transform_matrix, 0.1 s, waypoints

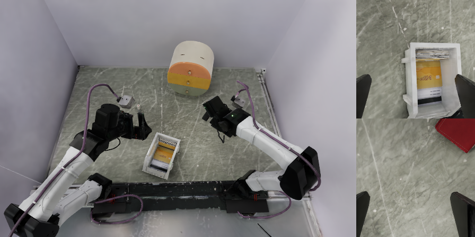R 275 -193 148, 63 -25 -74, -55 -82 -18, 92. L 218 148 208, 66 -51 -56, -37 -86 35, 91. Camera -175 35 938, 51 -5 -86, -3 -100 4
right matrix: 0.558 -0.545 0.626 0.275 -0.515 -0.819 -0.254 -0.193 0.651 -0.181 -0.737 0.148; gripper: 0.092
left matrix: 0.659 -0.366 0.658 0.218 0.027 -0.862 -0.507 0.148 0.752 0.352 -0.558 0.208; gripper: 0.091

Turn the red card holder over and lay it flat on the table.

right matrix: 0.448 -0.770 0.455 0.297 -0.676 -0.625 -0.392 -0.238 0.585 -0.132 -0.800 0.127
